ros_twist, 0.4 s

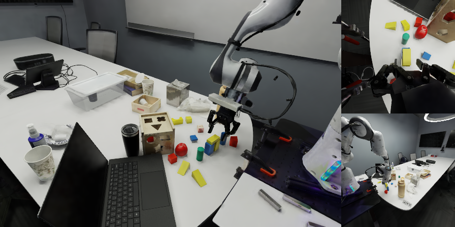R 378 -38 79, 6 42 -91, 99 -13 0, 70. Camera 120 598 609, 54 -65 -54, -76 -65 2

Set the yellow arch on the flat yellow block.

twist: {linear: {x: 0.000, y: 0.001, z: 0.000}, angular: {x: 0.00, y: 0.00, z: 0.00}}
gripper: {position: 0.070}
